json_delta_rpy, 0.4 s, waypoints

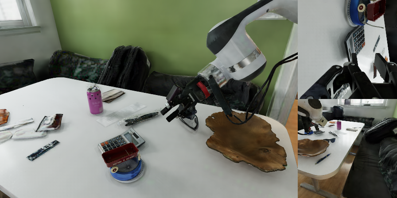R 617 190 121, 32 74 -58, 21 55 81, 36. Camera 249 570 433, 70 -57 -43, -64 -77 -2

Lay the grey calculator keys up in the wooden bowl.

{"arm": {"position": {"x": 55.2, "y": 37.3, "z": -59.7}, "rotation": {"roll": -0.7, "pitch": -0.6, "yaw": 1.8}, "grip": 0.41}}
